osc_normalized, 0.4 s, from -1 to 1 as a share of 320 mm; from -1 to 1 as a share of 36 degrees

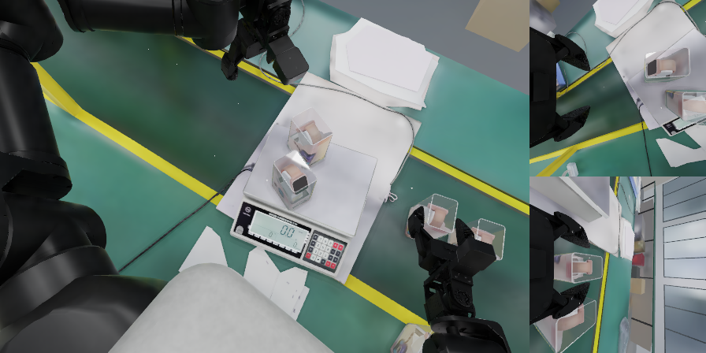R 617 -63 110, 77 48 -42, 53 -85 0, 83. L 430 447 273, 1 21 -98, -99 11 1, 84. Camera 154 34 884, 22 29 -93, 80 -61 0

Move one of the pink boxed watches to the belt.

[-0.023, -0.016, 0.091, 0.000, 0.000, 0.000, -0.79, 0.000, 0.000, 0.000, 0.000, 0.000, 0.000, -0.79]
